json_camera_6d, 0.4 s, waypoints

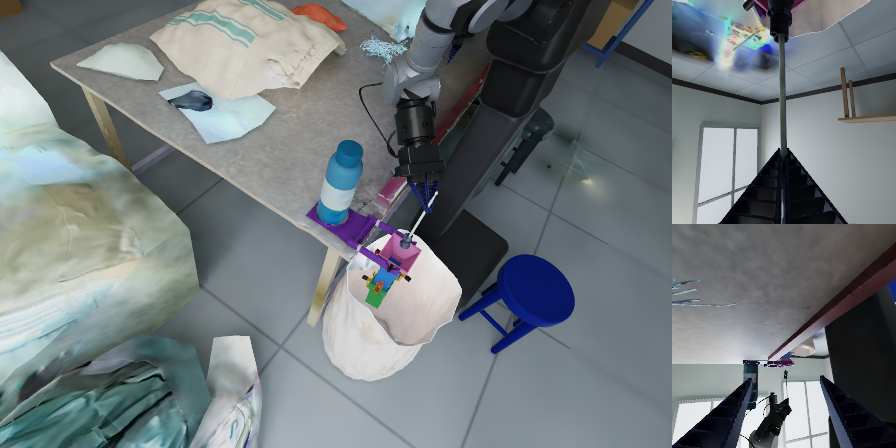R 378 -606 1373, -26 96 12, 96 27 -1, 69. L 211 -35 857, 14 99 4, 94 -15 30, 5. Camera 868, 17 -56 -81
{"right": {"position": [0.378, -0.606, 1.373], "rotation": [0.045, -0.116, 0.992, 0.963, 0.268, -0.013], "gripper": 0.069}, "left": {"position": [0.211, -0.035, 0.857], "rotation": [-0.299, 0.002, 0.954, 0.944, -0.146, 0.296], "gripper": 0.005}}

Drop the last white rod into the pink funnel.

{"right": {"position": [0.378, -0.606, 1.373], "rotation": [0.042, -0.115, 0.992, 0.965, 0.261, -0.011], "gripper": 0.070}, "left": {"position": [0.204, -0.014, 0.882], "rotation": [-0.306, 0.008, 0.952, 0.940, -0.156, 0.304], "gripper": 0.000}}
